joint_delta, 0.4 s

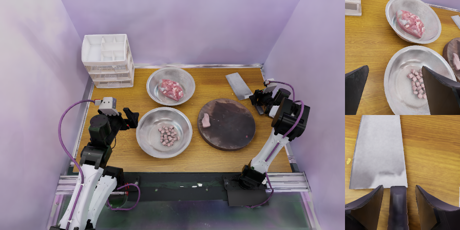R joints -28 121 60 34 -38 -18, 491 -458 39, 91 21 -35, 23 -97 1, 50. L joints -11 30 36 -19 4 -17, 251 236 247, 94 -25 -25, -17 -94 30, 86. Camera -169 45 965, 50 -1 -87, -1 -100 0

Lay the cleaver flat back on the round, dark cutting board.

R500518479529517515499
